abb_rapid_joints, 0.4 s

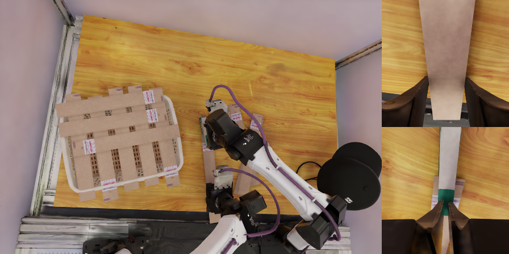R joints 38 124 99 -47 5 25, 362 -25 52, 29 12 -95, 22 -97 -5, 4. L joints -69 117 80 -50 -14 -72, 143 -41 17, 24 3 -97, 7 -100 -2, 43. Camera 302 198 827, 13 -19 -97, -2 -98 19
T_ROB_R: MoveAbsJ [37.9,123.5,98.5,-47.3,4.7,25.1], vmax, fine, tool0;
T_ROB_R: g_MoveTo 4.5;
T_ROB_L: MoveAbsJ [-68.9,116.7,79.9,-50.1,-14.5,-72.1], vmax, fine, tool0;
T_ROB_L: g_MoveTo 42.9;

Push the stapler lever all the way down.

T_ROB_R: MoveAbsJ [34.5,125.3,109.1,-61.1,5.6,23.6], vmax, fine, tool0;
T_ROB_R: g_MoveTo 4.3;
T_ROB_L: MoveAbsJ [-69.0,116.4,79.7,-50.1,-14.5,-72.1], vmax, fine, tool0;
T_ROB_L: g_MoveTo 0.1;
